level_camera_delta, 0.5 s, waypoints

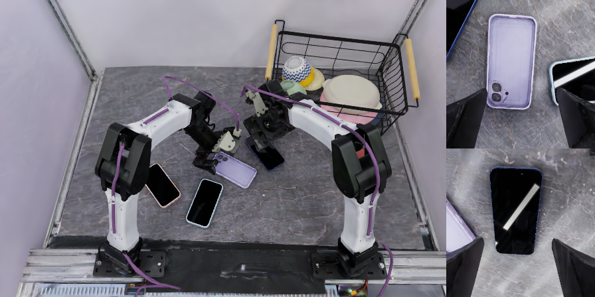R 119 900 546, -22 93 30, 83 2 55, 84. L -33 894 471, 59 75 -30, -47 1 -88, 85. Camera 973, -3 87 50, 100 3 0

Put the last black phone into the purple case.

R491497513503503500501 L416494460497483502501
